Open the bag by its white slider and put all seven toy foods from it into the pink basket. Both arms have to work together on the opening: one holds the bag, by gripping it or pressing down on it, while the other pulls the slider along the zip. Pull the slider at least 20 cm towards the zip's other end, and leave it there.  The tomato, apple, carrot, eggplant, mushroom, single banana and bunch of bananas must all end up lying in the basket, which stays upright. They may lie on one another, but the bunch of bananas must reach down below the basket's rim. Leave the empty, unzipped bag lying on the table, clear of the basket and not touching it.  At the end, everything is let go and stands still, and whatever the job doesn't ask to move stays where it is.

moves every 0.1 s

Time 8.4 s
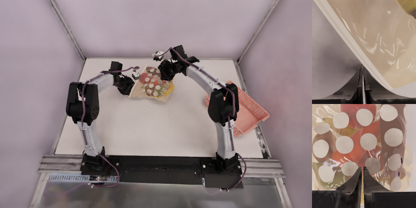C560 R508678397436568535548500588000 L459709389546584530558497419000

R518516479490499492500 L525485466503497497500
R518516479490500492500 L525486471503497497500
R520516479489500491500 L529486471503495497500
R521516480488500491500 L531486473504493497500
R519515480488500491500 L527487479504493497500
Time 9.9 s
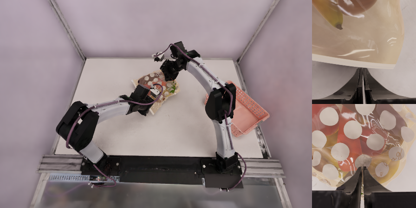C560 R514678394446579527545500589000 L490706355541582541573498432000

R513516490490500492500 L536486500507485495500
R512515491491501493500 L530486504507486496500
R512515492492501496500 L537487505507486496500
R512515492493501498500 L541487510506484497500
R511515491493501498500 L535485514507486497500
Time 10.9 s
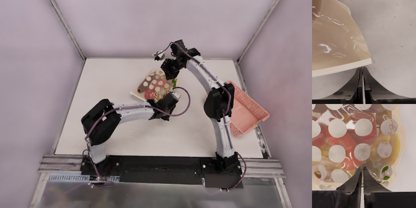C560 R515678397447580528545499590000 L518707350532582548584499446000

R511519485490502496500 L540490527505482502500
R512519485490502496500 L537491530505482502500
R512519487490502496500 L534494529504483503500
R512519487490502496500 L528495528504486503500
R512519487490502496500 L526495525504489502500
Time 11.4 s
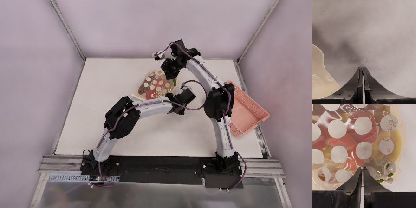C560 R515678396447580527545499590000 L534706358526580553591499458000

R512519487490502496500 L514494518504491502500
R512519487490502496500 L505492514504493502500
R512518487490502496500 L495489502505494502500
R512518487491502496500 L493487493505495501500
R512522488491502495500 L489483481506496500500
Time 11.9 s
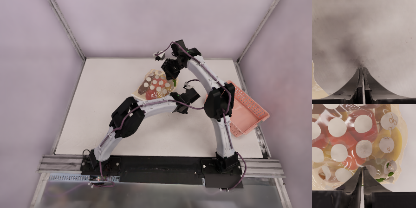C560 R516678396447580526545500589000 L538709359522581553592500461000

R513527488490502493500 L484478472507497500500
R514532486489502492500 L481468476511499501538
R515536484487502491500 L481462484515501502538
R515536484487502492500 L480467495519504507532
R515536484487503492500 L477474503521506513500
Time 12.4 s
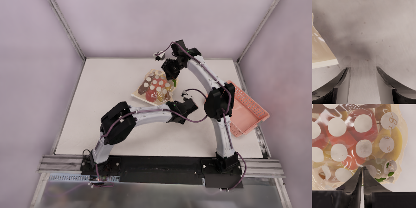C560 R516678396447580526545500589000 L530705346521580557589508456038

R515536484487503492500 L477477508523507517500
R515536484487502491500 L476478510524508519500
R515536484487502491500 L475476510524508519500
R515536484487502491500 L475473510525509518500
R515536484487502491500 L476471511525509518500
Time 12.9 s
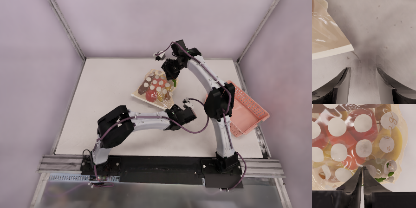C560 R516678396447580526545501589000 L522705345513572568577536447038

R515536484487503491500 L476471511525509517500
R515536484487503491500 L477471510525508517500
R515536484487503491500 L477472509525508517500
R515536484487502491500 L478471509525508517500
R515536484487502491500 L479470509525508517500
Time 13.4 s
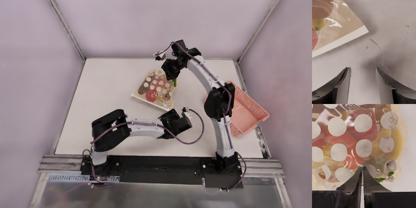C560 R516678396447580526545501589000 L512703345509561579557562446038

R515536484488502491500 L479469509525508517500
R514536484488502491500 L479469508526508516500
R514536484487502491500 L480468507526508516500
R514536484487503491500 L481468506526507515500
R514536484488502491500 L483466506525507514500
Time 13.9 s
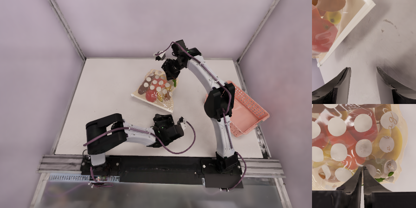C560 R516678396447580526545501589000 L504701345511546588530583453038

R514536484488502491500 L482466505525506514500
R514536484488502491500 L480467503525506514500
R514536484488502491500 L480467502524506515500
R514536484488502491500 L479468501524506515500
R514536484488502491500 L481468501523505513500
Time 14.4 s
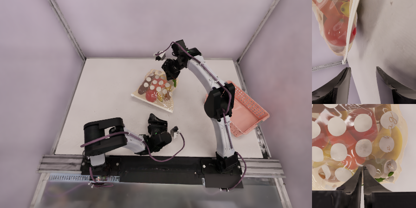C560 R516678396447580526545501589000 L495698344517530594502595469038

R514536484488502491500 L487470501519503507500
R514536484488502491500 L489478501514500505500
R514536484488502491500 L491484501511499503500
R514536484488502491500 L489490500508498503500
R514536484488502491500 L487495499507497503500
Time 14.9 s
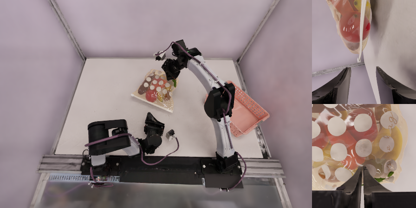C560 R516678396447580526545501589000 L492694344522520596491598482038

R514536484488502491500 L487496499506497503500
R514536484488503491500 L487497499505497502500
R514536484488502491500 L487497499505497503500
R514536484488502491500 L490496500504496501500
R514536484488502491500 L493495500504496500500
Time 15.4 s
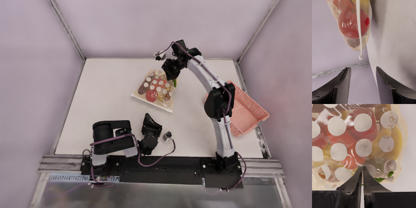C560 R516678396447580526545501589000 L489695344522518596486598485038

R514536484488502491500 L495495501503496499500
R514536484488502491500 L494495501503495499500
R514535484488502491500 L494496500502495499500
R514536484488502491500 L493497500502495499500
R514535484488502491500 L494497500501496499500
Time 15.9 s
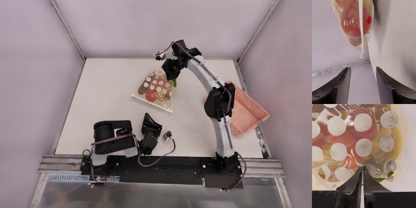C560 R516678396447580526545501589000 L489694344521516596486598487038

R513535484488502491500 L496498500501497499500
R514536484488502491500 L498499500
R514535484488502491500
R513535484488502491500
R513536484488502491500
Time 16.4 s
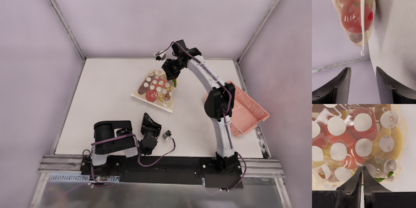C560 R516678396447580526545501589000 L488694344518515597487598487038

R513536484488502491500
R513536484488502491500
R513535484488502491500
R513536484488502491500
R513535484488502491500
R513535484488502491500
R513535484488502491500 L505505507496507502500
R513535484488502491500 L510510513491514505500
R513535484488502491500 L507511525487521506500
R513535484488502491500 L500509533485524507500
R513535484488502491500 L493505537486528505500
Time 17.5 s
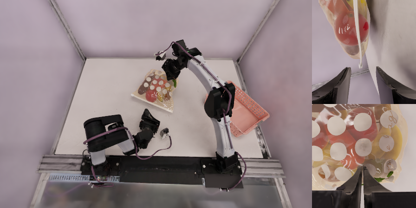C560 R517678396447580526545501589000 L487696352531526592482596479038

R513535484488502491500 L492505536488532504500
R513535484488502491500 L499507520491528504500
R513535484488502491500 L501504513494528502500
R513535484488502491500 L501500509497529500500
R513535484488502491500 L491494511500530497500
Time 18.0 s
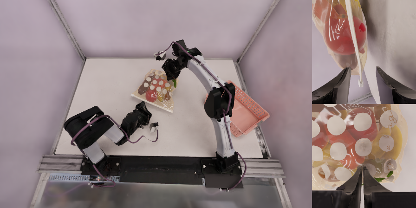C560 R517678396447580526545501589000 L481698364551535578475593474038

R513535484488502491500 L480488514503528494500
R513535484488502491500 L485484505507530492500
R513535484488502491500 L492480499510531490500
R513535484488502491500 L500482493510528492500
R513535484488502491500 L502488492507521494500
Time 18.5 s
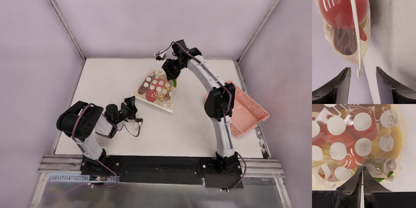C560 R517678396447581526545501589000 L470696370569528567478596482038

R513535484488502491500 L502491492506515496500
R513535484488502491500 L498494494504510497500
R512535484488502491500 L493498497503506498500
R513535484488502491500 L493499498502504499500
R512535484488502491500 L494499498502503499500
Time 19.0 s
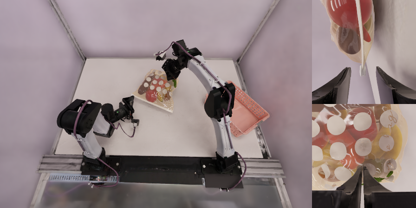C560 R517678396447581526545501589000 L468695370575524562480597486038

R512535484488502491500 L493500499501503499500
R512535484488502491500 L492500499
R512535484488502491500 L493500499
R512535484488502491500 L496499498
R512535484488502491500 L499498498
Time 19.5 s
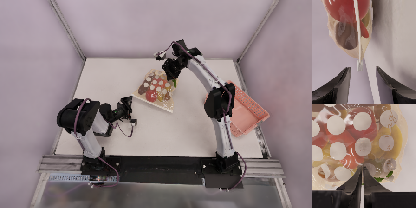C560 R517678396447581526545501589000 L466696370575524562481597486038

R512535485488502491500 L500498498
R512535484488502491500 L500498498
R512535484488502491500 L499498499
R512535484488502491500 L499499499
R512535485488502491500
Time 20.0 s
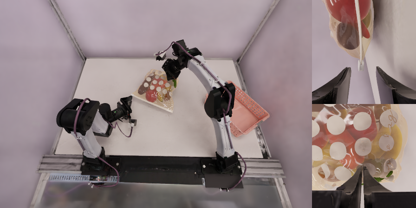C560 R517678396447581526545501589000 L466695370576523561481597487038

R512535484488502491500
R512535484488502491500
R512535485488502491500
R512535485488502491500
R512535484488502491500
R512535484488502491500 L499500504501499499484
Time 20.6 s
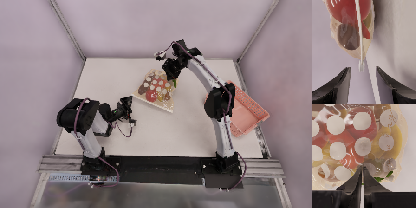C560 R517678396447581526545501589000 L466695370577523560481597488036

R512535485488502491500 L499499508502500499484
R512535485488502491500 L498498511503500498488
R512535485488502491500 L499494513505501498500
R512535484488502491500 L501491515505500498500
R512535484488502492500 L504491515504500499500
